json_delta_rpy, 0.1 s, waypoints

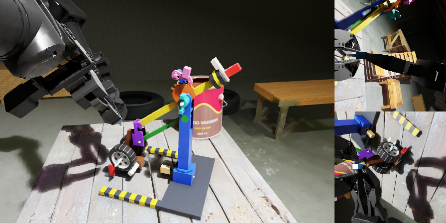R 394 -14 201, 37 53 -76, -36 84 41, 23. L 398 9 179, 32 -93 -17, -92 -26 -29, 13. Camera 424 -588 467, 16 90 -41, 99 -17 0

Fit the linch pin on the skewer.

{"right": {"position": {"x": 0.9, "y": 1.5, "z": -4.1}, "rotation": {"roll": 0.3, "pitch": 0.2, "yaw": 0.0}, "grip": 0.27}, "left": {"position": {"x": -0.4, "y": 0.0, "z": -0.4}, "rotation": {"roll": 0.3, "pitch": 0.1, "yaw": 0.0}, "grip": 0.00}}
